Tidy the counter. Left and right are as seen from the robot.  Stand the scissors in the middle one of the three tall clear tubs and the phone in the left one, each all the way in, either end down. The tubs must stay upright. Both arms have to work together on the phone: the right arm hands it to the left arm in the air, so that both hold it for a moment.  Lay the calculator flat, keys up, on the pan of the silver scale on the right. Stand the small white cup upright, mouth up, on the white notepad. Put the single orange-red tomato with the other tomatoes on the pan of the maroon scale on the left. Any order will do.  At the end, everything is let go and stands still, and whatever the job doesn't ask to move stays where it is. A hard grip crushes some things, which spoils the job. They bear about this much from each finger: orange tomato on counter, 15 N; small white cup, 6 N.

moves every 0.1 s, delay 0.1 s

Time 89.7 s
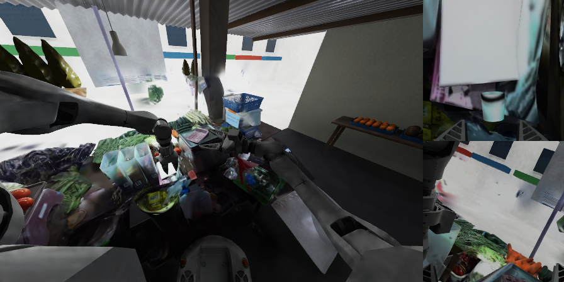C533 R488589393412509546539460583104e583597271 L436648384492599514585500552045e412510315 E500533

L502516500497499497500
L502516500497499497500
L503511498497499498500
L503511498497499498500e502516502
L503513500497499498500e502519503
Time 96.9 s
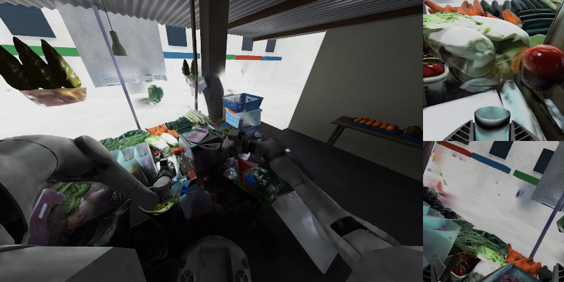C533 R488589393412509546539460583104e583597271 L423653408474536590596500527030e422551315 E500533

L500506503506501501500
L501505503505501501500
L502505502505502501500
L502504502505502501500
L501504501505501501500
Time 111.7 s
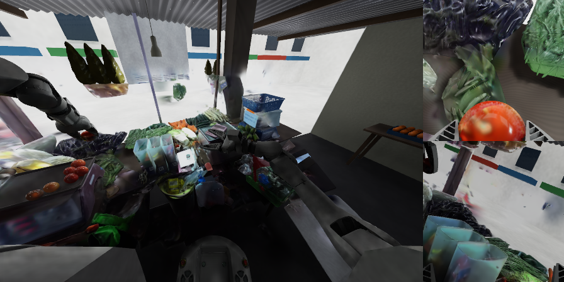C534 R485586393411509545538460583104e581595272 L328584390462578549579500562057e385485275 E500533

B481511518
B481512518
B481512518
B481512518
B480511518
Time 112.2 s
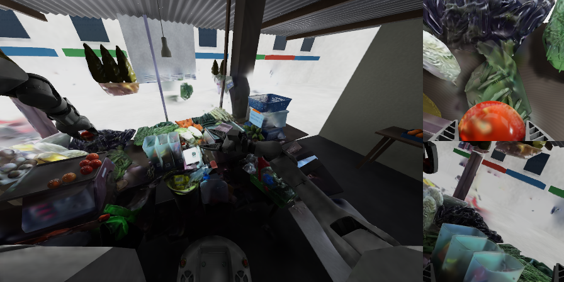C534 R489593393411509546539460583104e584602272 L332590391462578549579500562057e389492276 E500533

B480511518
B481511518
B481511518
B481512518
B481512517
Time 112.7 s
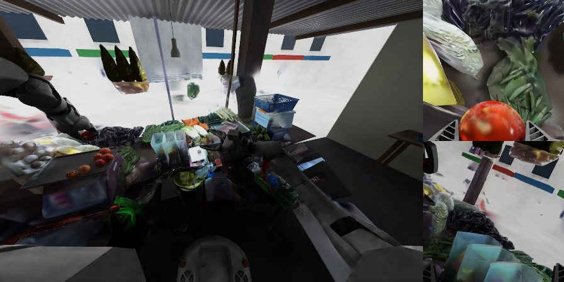C533 R487588393411509546539460583104e583597271 L330586391462578549579500562057e387488275 E500533

B481512518
B481512517
B485509512
B489506507
B493504503
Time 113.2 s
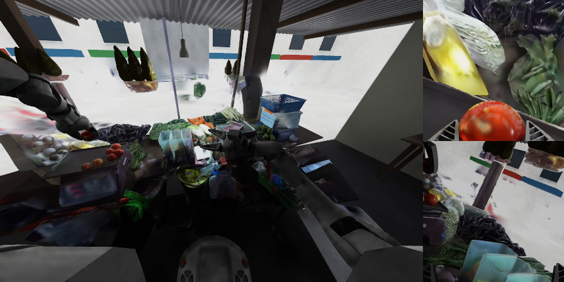C534 R488589391411509545539460583104e584598270 L331587389462578549579500562057e388489275 E500533

hold
hold
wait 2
L500506499
L500512497
L501516496
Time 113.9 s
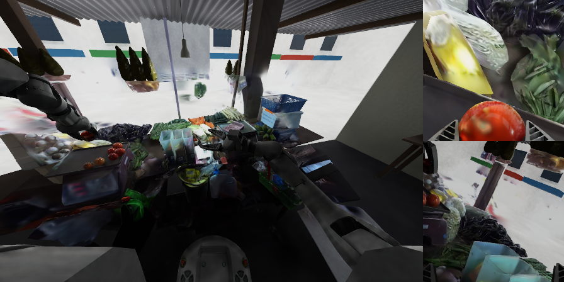C533 R490588393412509546539460583104e585597271 L333588392462578549579500561057e388489276 E500533

L501516497e490518493
L501516497e490519493
L501526489
L502515494
L501511498
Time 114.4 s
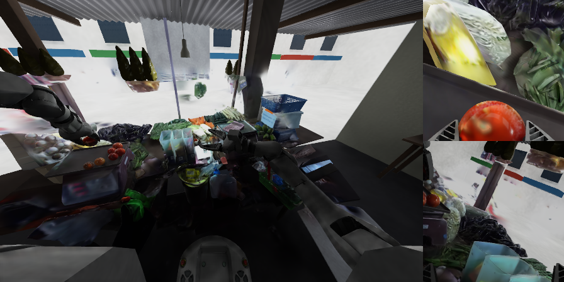C533 R490588393412509546539460583104e585597271 L332594390462578549579500561057e386495274 E500533

L501512498500499500500
L501514497e496511497
L501513497e496511497
L501517494
L501513496
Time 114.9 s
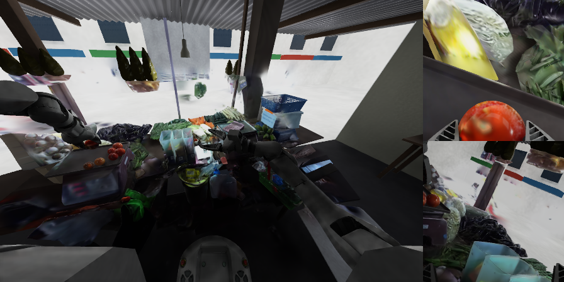C533 R490588393412509546539460583104e585597271 L332600389461578549578500562057e384498273 E500533

L501509498
L502508498
L502508498
L501507499
L501506500
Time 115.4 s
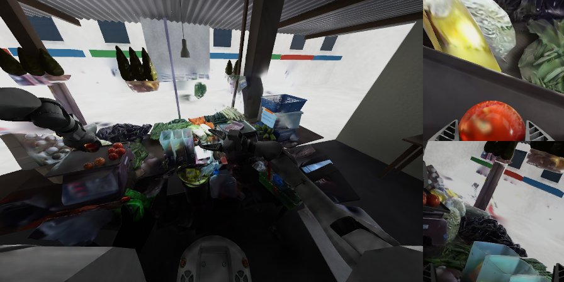C533 R490588393412509546539460583104e585597271 L332603388461578549578500562057e384499273 E500533

L501506500
L501506500
L501506500
L501506500
L501506500
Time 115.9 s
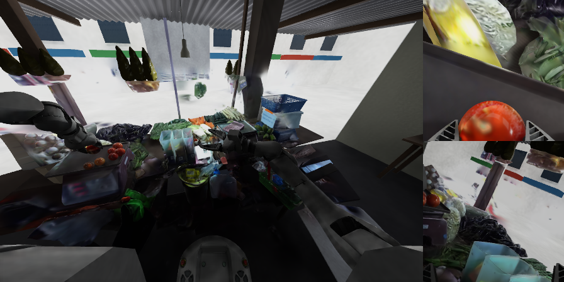C533 R490588393412509546539460583104e585597271 L332606388461578549578500562057e384500274 E500533

L501506500
L501506500
L501505500
L502506500
L502504500
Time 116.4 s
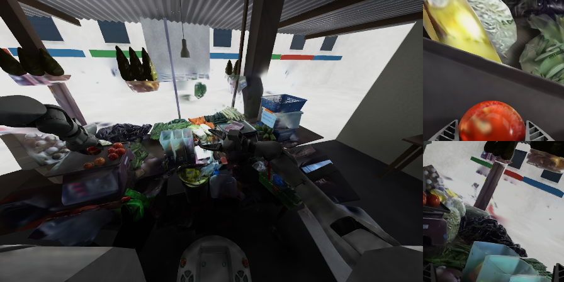C533 R490588393412509546539460583104e585597271 L332608388461578549578500562057e384501275 E500533

L502502500500500500518
L501501501500500500518
L501501500500500500511
hold
hold
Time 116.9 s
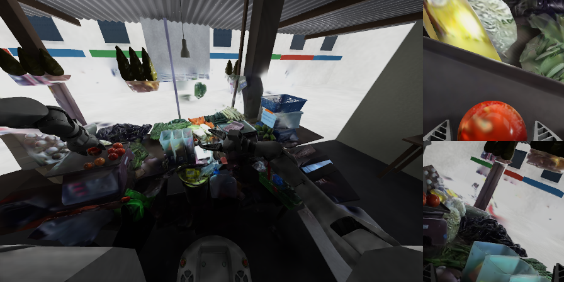C533 R490588393412509546539460583104e585597271 L332609388461578549578500562072e384500274 E500533

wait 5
L501487500
L501473500
L503467501
L503465502
L504465502
L503465502
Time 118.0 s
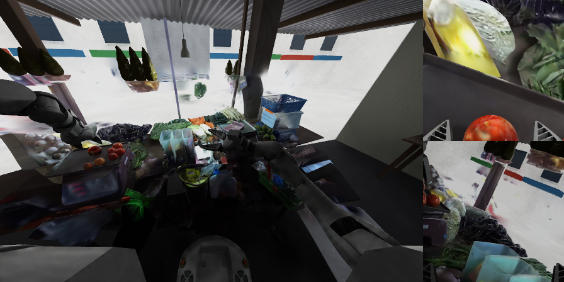C533 R490588393412509546539460583104e585597271 L333594388461578549578500562072e384498271 E500533

L502478501
L501492500
hold
hold
hold
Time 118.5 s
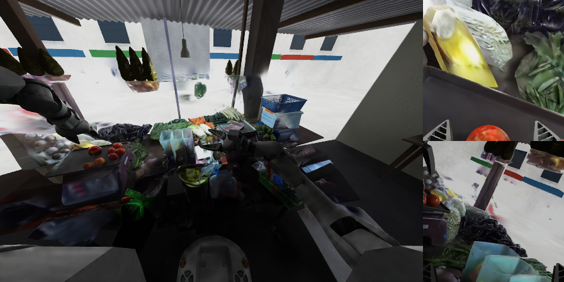C533 R490588393412509546539460583104e585597271 L333589389461578549578500562072e384495270 E500533

hold
hold
hold
hold
hold
hold
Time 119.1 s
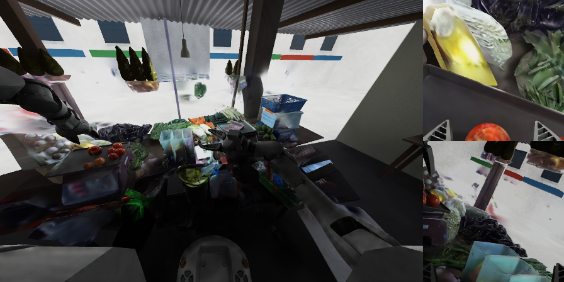C533 R490588393412509546539460583104e585597271 L334589389461578549578500562072e384495270 E500533

hold
hold
hold
hold
hold
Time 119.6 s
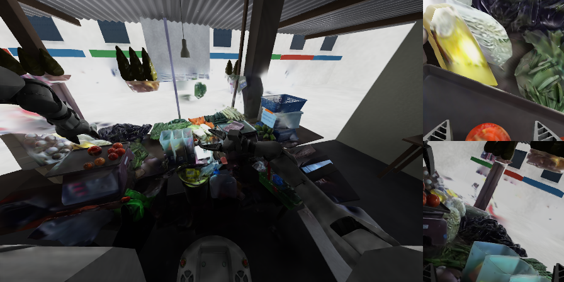C533 R490588393412509546539460583104e585597271 L334589389461578549578500562072e384495270 E500533

done
